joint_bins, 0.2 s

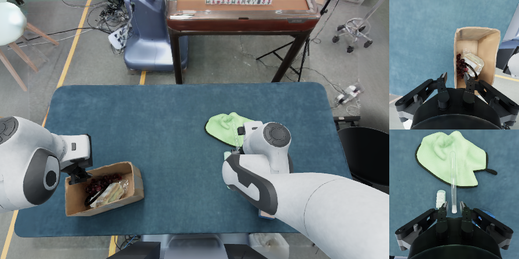R joints 15 8 -9 -148 4 162 -51, 468 -209 84, 11 1 -99, 13 -99 0, 33. L joints 10 -21 7 -154 3 133 42, 375 359 207, 0 0 -100, -96 -28 0, 47. Camera 251 -8 869, 38 1 -92, 3 -100 0

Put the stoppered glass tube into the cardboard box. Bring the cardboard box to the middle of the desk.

127 131 130 130 130 129 122 100 128 130 128 128 128 129 127 141
